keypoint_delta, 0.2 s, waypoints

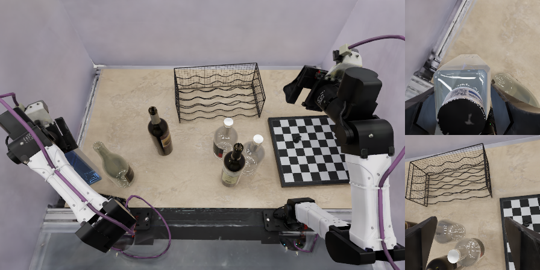R 276 539 439, -13 38 91, 96 28 2, 88. L -441 695 334, -30 80 52, 87 1 49, 60. Camera 949, 0 88 48, 100 0 0

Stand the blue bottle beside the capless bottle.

R500500500500500500500499500 L501498500467499482538501523
